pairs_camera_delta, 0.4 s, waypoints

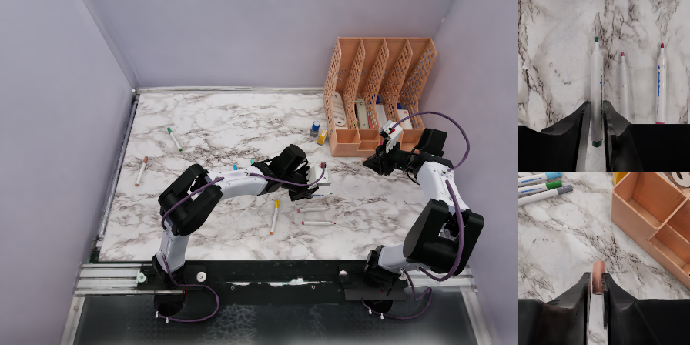R 353 -40 959, -61 -28 74, 71 -60 37, 11. L 169 68 984, 80 27 54, 2 88 -47, 12. Camera 959, 0 -48 -88

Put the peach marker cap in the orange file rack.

R: position x=+120 y=-64 z=+44 rotation rx=-2.0 ry=+19.0 rz=+27.1 grip=-11 | L: position x=+13 y=+27 z=+48 rotation rx=-0.9 ry=-2.5 rz=+0.3 grip=-12
